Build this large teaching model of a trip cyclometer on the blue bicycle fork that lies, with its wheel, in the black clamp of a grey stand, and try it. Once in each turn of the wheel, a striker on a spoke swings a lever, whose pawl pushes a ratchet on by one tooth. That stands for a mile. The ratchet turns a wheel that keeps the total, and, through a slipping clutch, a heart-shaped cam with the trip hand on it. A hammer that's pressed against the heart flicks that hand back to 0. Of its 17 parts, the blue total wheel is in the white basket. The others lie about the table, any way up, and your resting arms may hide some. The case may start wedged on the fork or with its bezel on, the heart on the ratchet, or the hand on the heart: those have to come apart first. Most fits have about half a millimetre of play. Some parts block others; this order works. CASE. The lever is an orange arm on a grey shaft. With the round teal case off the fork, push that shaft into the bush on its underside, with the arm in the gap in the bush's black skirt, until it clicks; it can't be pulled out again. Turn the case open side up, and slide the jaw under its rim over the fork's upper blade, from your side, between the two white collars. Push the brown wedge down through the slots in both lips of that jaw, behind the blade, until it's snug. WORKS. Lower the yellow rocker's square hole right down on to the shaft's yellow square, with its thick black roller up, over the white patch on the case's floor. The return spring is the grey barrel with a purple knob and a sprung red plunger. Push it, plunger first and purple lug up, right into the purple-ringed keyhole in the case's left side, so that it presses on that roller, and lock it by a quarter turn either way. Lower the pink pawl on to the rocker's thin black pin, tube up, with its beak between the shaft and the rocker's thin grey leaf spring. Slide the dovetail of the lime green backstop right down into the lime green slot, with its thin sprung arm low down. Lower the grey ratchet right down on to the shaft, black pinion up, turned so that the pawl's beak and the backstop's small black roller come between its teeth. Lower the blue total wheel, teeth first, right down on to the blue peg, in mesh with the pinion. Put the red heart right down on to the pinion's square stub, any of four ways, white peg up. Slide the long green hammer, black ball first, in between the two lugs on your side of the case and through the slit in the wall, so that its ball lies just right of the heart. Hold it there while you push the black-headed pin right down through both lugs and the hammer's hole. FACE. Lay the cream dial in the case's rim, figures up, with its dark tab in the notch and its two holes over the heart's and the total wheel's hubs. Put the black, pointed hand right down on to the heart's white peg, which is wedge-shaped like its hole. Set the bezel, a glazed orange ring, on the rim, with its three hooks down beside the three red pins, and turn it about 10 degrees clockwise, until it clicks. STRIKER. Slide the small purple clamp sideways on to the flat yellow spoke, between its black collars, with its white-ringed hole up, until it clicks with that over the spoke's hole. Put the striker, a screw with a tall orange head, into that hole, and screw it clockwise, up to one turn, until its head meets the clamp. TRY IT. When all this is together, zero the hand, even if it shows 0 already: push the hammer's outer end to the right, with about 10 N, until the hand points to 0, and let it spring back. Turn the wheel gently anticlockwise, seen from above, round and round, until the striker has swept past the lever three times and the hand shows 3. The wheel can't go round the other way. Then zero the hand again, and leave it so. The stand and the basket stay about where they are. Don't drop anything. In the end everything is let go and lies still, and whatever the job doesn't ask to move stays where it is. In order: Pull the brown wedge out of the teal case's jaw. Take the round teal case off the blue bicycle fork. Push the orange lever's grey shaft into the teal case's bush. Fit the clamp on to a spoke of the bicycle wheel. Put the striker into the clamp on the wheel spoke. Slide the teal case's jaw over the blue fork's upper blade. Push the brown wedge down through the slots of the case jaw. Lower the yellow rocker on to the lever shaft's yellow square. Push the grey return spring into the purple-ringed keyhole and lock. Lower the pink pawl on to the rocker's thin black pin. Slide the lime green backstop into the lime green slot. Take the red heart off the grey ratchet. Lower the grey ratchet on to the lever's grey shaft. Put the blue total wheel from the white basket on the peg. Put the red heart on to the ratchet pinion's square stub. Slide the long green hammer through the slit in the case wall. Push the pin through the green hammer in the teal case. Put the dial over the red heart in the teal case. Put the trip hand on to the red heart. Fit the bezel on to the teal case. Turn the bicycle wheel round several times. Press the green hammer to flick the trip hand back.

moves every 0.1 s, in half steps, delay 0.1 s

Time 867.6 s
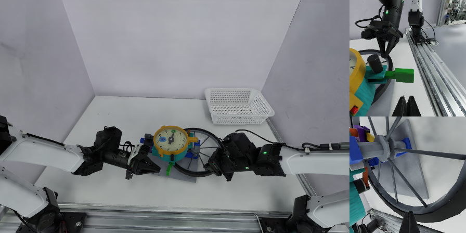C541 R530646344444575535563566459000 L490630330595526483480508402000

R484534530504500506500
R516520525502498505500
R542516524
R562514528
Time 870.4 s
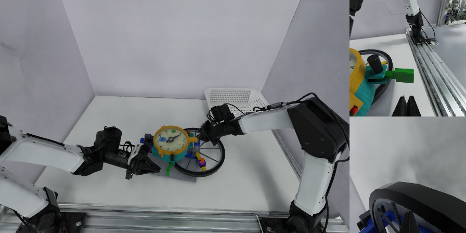C541 R528653389445575537563567460000 L490630330595526483480508402000

R539422442
R539436436
R537466424
R534486416493498497500
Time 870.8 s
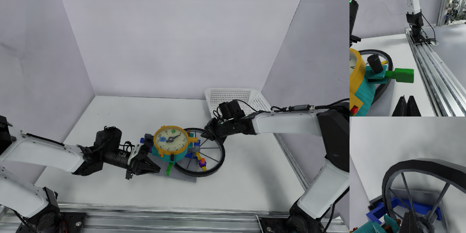C541 R533641382443572539561569462000 L490630330595526483480508402000

R534496404491498496500
R522494431494498500500
R517494432
R522502429
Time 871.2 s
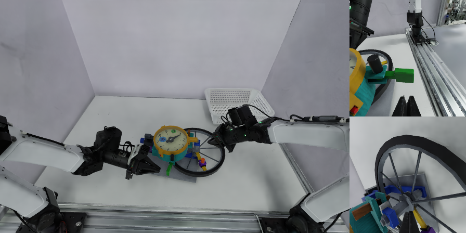C541 R538639370443573538562568461000 L490630330595526483480508402000

R527510416494498498500
R521502433
R516502446
R517512455
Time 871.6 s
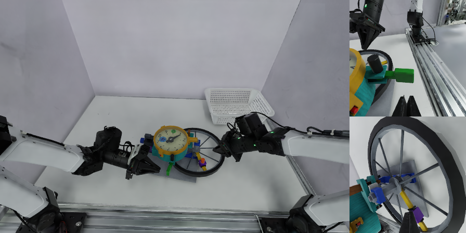C541 R542639360443573538562569461000 L490630330595526483480508402000

R520520454494500498500
R516516459
R513510466
R509510471
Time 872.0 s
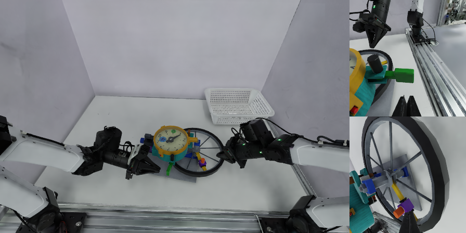C541 R545640354443573538562568461000 L490630330595526483480508402000

R508510473
R507510475
R507510475494498498500
R507510475494498498500
